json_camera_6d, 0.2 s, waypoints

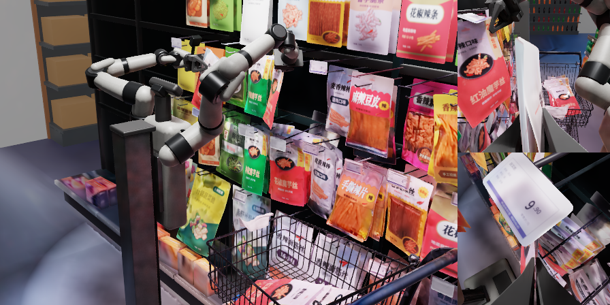R 201 -306 1921, -11 32 94, 99 1 12, 1. L -83 -342 2082, 62 33 -71, -78 21 -59, 14. Base. Camera 1768, 0 -94 -34
{"right": {"position": [0.201, -0.306, 1.921], "rotation": [-0.026, -0.947, 0.319, 0.993, 0.012, 0.115], "gripper": 0.001}, "left": {"position": [-0.083, -0.342, 2.082], "rotation": [0.041, -0.921, -0.388, -0.782, 0.212, -0.586], "gripper": 0.014}, "base": [0.000, 0.000, 0.000]}

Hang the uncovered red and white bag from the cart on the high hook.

{"right": {"position": [0.206, -0.308, 1.924], "rotation": [-0.020, -0.951, 0.309, 0.994, 0.014, 0.108], "gripper": 0.000}, "left": {"position": [-0.083, -0.343, 2.082], "rotation": [0.040, -0.920, -0.389, -0.783, 0.213, -0.584], "gripper": 0.000}, "base": [0.000, 0.000, 0.000]}
